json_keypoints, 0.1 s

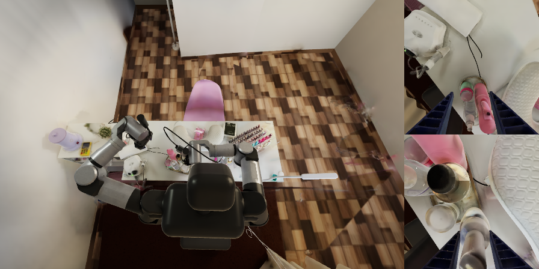R 297 99 131, 13 25 -96, 87 -49 -1, 42. L 355 358 278, 9 15 -98, 87 -50 1, 55. Camera 26 -4 1234, 38 2 -92, 2 -100 -1
{"right": {"points": [281.0, 69.0, 246.0, 269.8, 114.1, 131.1, 323.8, 83.5, 130.6]}, "left": {"points": [343.3, 340.9, 396.1, 387.2, 339.8, 278.3, 322.1, 376.9, 277.5]}}

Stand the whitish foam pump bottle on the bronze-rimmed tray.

{"right": {"points": [281.6, 75.2, 244.1, 275.0, 117.9, 129.2, 319.9, 92.3, 128.8]}, "left": {"points": [343.4, 341.0, 396.3, 387.7, 339.7, 278.5, 321.8, 377.2, 277.7]}}
